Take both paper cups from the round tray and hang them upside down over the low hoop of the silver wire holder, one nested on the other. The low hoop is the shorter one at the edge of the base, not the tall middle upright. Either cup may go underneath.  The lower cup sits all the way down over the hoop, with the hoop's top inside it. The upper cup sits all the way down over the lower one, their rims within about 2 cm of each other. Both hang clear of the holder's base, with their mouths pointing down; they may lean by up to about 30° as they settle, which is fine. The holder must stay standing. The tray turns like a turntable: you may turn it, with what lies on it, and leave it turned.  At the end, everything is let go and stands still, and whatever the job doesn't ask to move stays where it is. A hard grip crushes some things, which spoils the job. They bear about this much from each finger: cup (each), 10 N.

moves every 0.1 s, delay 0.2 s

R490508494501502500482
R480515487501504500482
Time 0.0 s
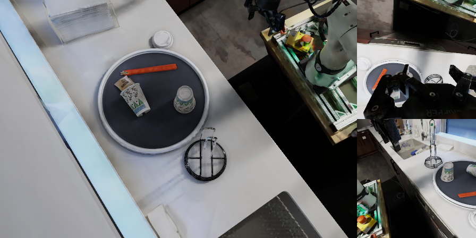C572 R569793425499598483565488425085e689731448

R470523481502506499484
R465528476503508499493
R463529474503509498500
R462528473503510498500
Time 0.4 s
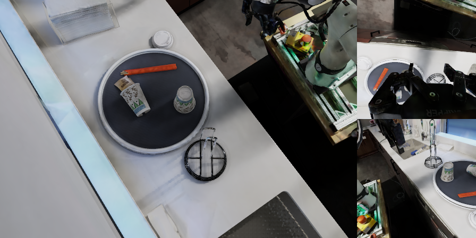C572 R565796423498599484563489423067e685729447

R462527474503510498500
R462525475503510499500
R460523475503511499500
R459522475503511499500
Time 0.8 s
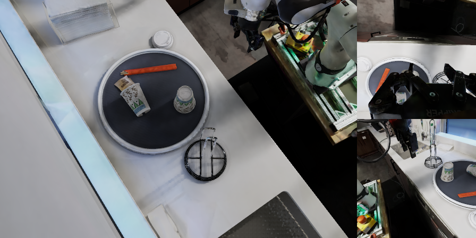C572 R555806416498599488557491418067e674724443

R459522475503511499500
R458522474503511498500
R457523474502511498500
R457523474502510499500
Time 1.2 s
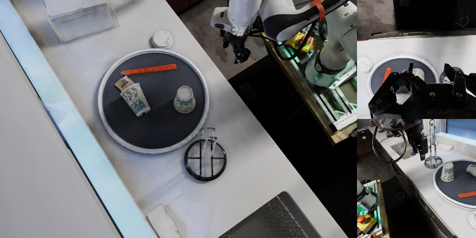C572 R545814410498600491549493413067e662721437

R456524474503510499500
R457525474503511499500
R457525474503511499500
R457526474503511499500
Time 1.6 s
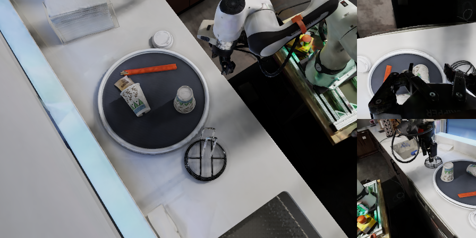C572 R535822403498600494541495409067e648720430

R458527474503510499500
R460526476502510499500
R468519480502508499500
R472517484501506499500
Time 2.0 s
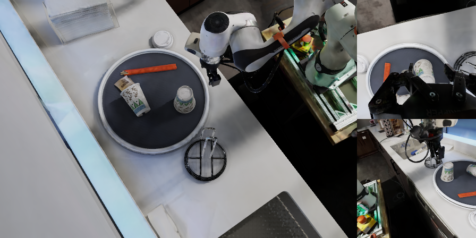C572 R525830397499600498533498406067e636722423

R476514486500505500500
R479512487500505500500
R482511488500504501500
R484509488500504501500
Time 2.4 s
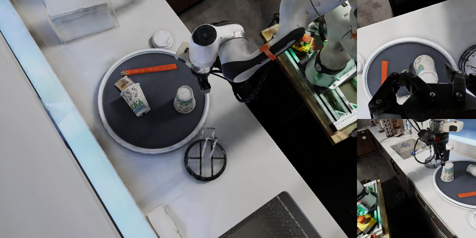C572 R519836394500600500529500404067e627725418

R486508489499503501500
R487506489499503500500
R488506490
R488505491
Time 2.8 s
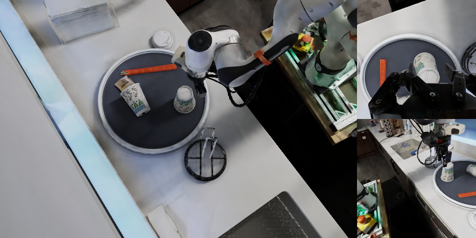C572 R516840392500600501527500404067e623726415

R489505491
R490503492
R492501493
R493499493
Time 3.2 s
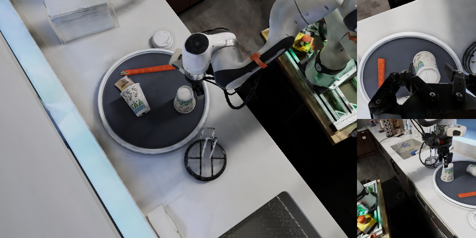C572 R514842391501600501527500404067e620728414

R494498494
R495498494
R495498494
R496499495
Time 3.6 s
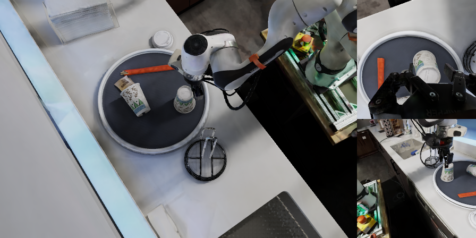C572 R514842391501600501527500404067e620728414

R497500497
R498500499
hold
hold
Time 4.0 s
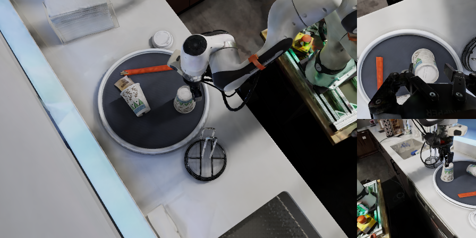C572 R513842389500600500525500403067e619728413

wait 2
R496510499
R492521497
R482526495
R475526493
R476519494
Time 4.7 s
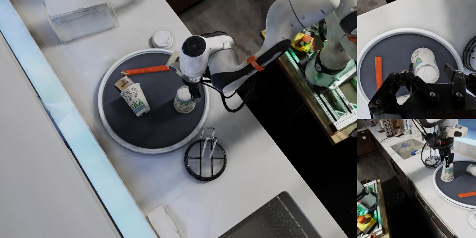C572 R511844389500600499524499403067e617729412

R483519497
R490518499
R496518501
R499514501
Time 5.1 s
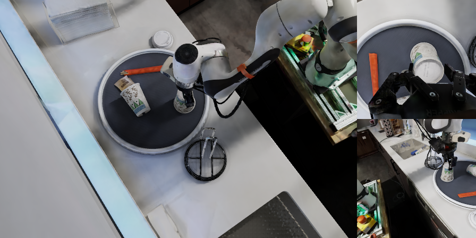C572 R506851387500600500523500403067e611734409

R500512501
R500510502
R501509502
R502510502
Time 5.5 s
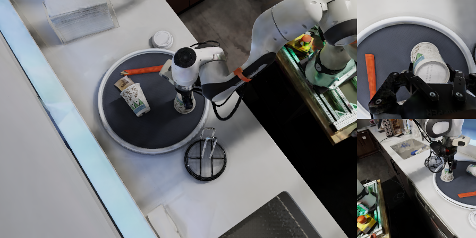C572 R505856387500600500523500403067e609735408

R502510502
R503511502
R503511503
R503511503
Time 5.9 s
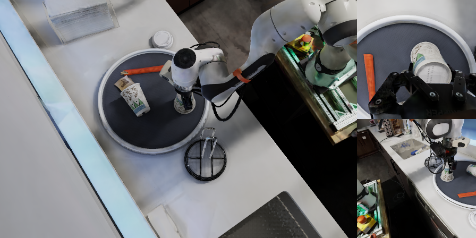C572 R505857386500600500522500403067e608736408

R504511504
R504510504
R504510504
R504510504
R504510504
R504509504
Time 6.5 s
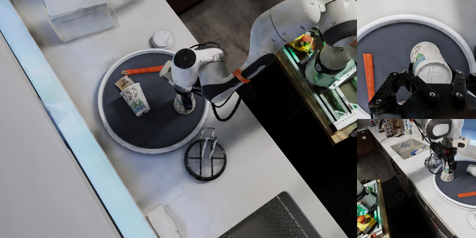C572 R505857386500600500523500403067e608736408

R504509503
R504509503
R504508503
R504508503
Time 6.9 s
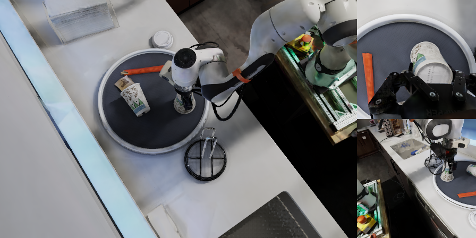C572 R505858386500600499524500403067e608736408

R504508503
R504508503
R504508503
R504508503
R504508503
R504508503
R504496503
R504484503
R506462501501494499500
R508441499501488499500
R513423493501481499500
R517413488501477500500
R517432491501482500500
R522437488502481499500
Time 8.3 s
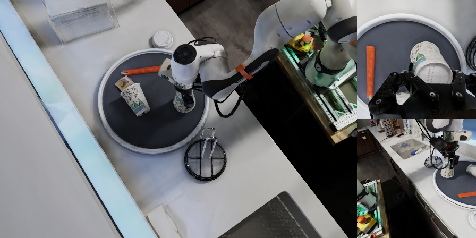C572 R505847384500600498534499406067e612733410

R525441486503478499500
R528437480503475499500
R529432476503473500500
R531431471503472500500
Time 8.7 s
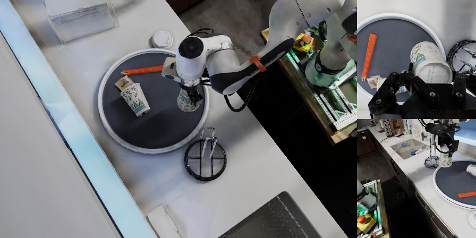C572 R509830379499600497552498415067e619728412

R532434468503472500500
R530447467504475500500
R527459467504478500500
R523470471504481500500
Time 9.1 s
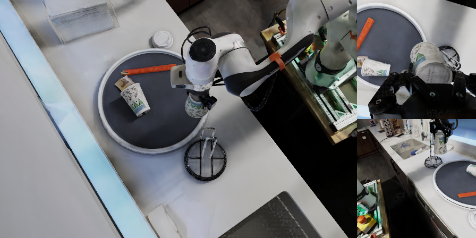C572 R517813367500600496573498432067e626726413

R516479483504486500500
R512485487504492500500
R509488490504495500500
R509489489504497500500
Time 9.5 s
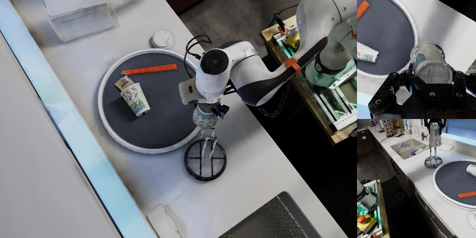C572 R522807355500600496584498445067e628725412

R508490489504498500500
R506490491504499500500
R505491494504500500500
R504491496504501500500
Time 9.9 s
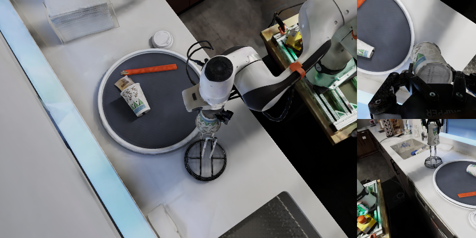C572 R525807350500600496586498449067e629725411

R504490496504502500500
R504490496504502500500
R504490495504502500500
R504490498504502500500
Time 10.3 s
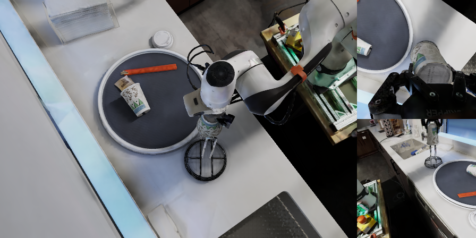C572 R526807347500600496586498450067e628725410

R503490501504502500500
R502489503504502500500
R501489504504502500500
R501489505504502500500
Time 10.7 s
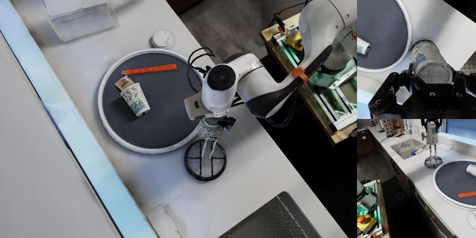C572 R526807345500600496586498450067e628726410

R502489505504502500500
R501491504503502501500
R501494502
R501497502
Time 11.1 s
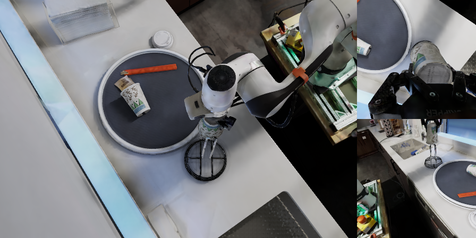C572 R526806346501600498586498449067e628726410

R501499503
R501500503
R501500502
hold
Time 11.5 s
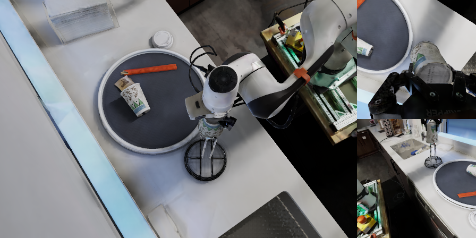C572 R526805346500600500585500448067e628726409

hold
hold
hold
hold
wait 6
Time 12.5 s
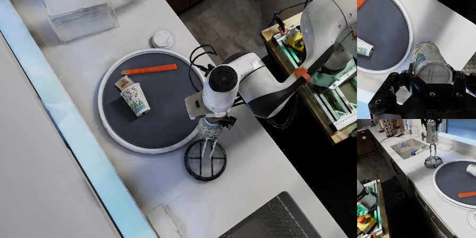C572 R526804346500600500585500448067e628725410

hold
hold
hold
hold
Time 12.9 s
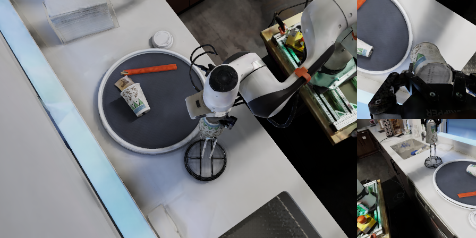C572 R527805347500600500585500448067e628725410

R497512498
R496523497
R496537496
R496547496
R495549496
R495546496
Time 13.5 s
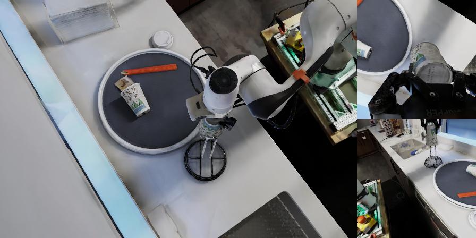C572 R527810347500600500585500448067e628726409

R495539496
R495532496
R495526496
R495519496
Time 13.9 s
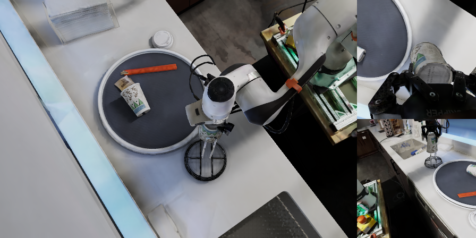C572 R527823347500600500585500448067e626727408

R495516496
R495514496
R495513496
R495514496
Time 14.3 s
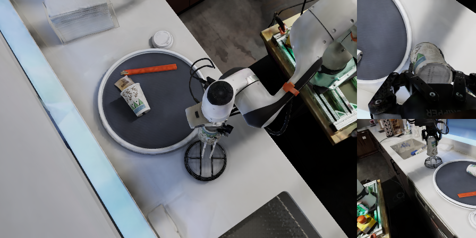C572 R527828347500600500585500448067e625727407

R495514496
R495514496
R495512496
R495509496
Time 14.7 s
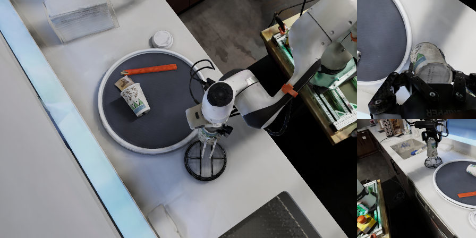C572 R527831347500600500585500448067e624728407

R495507496
R495505495
R494504495
R495504496
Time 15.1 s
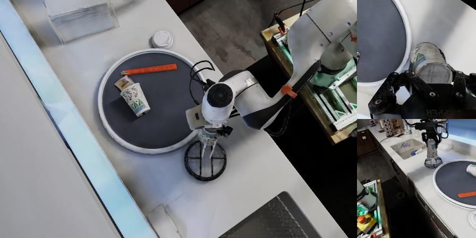C572 R527833347500600500585500448067e624728406

R496503496
R497501497
R497499497
R498498497
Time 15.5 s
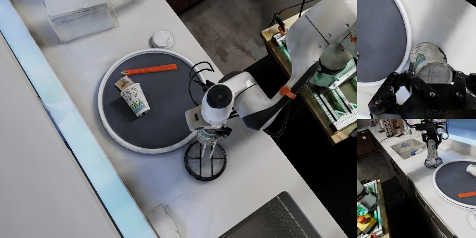C572 R527834347500600500585500448067e623728406

R498498498
hold
hold
R502500501
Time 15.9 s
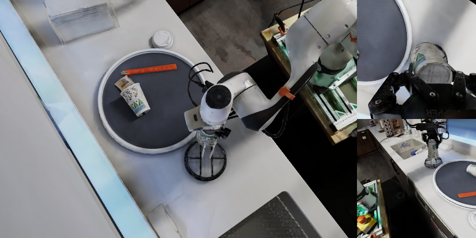C572 R526834346499600499585500448067e623729406

R502500502
R502500502
R502500502
R502500502
R502500502
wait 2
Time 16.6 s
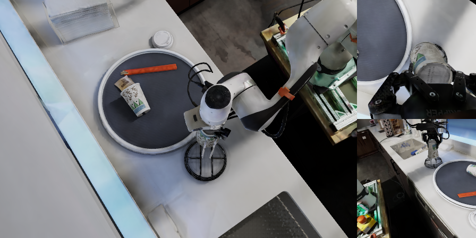C572 R526834346500600499585500448067e622729405

hold
hold
R500499500500500500518
R500498500500500500518
R502491503500500500516
